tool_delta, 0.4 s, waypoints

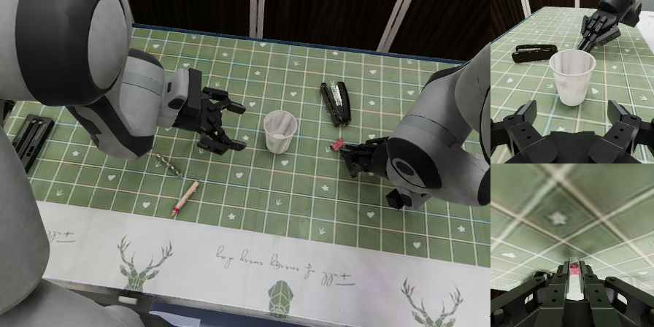R 230 785 442, -42 70 57, -80 1 -60, 11. L -10 739 476, 87 50 1, 2 0 -100, 85. Camera 812, 0 89 46, 100 0 0

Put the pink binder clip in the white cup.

R425517447497524483489 L500500500500500500501
